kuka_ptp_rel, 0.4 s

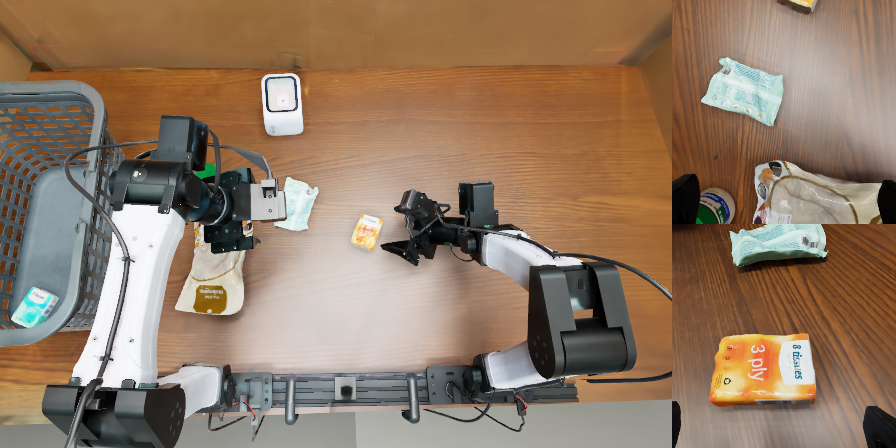R joints 3 97 38 -3 -52 -48, 311 -103 63, 27 79 -54, 91 -39 -12, 89. L joints -4 84 83 -76 22 81, 282 161 230, 18 -39 -90, -98 -9 -16, 80. Camera 37 40 896, 32 -3 -95, -3 -100 2

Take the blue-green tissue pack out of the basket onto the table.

R: PTP_REL {A1 -4.66, A2 -22.17, A3 -7.61, A4 -1.77, A5 7.10, A6 11.26}
R: GRIP(97.2)
L: PTP_REL {A1 13.14, A2 -1.84, A3 13.51, A4 -8.85, A5 -8.99, A6 2.13}
L: GRIP(67.4)
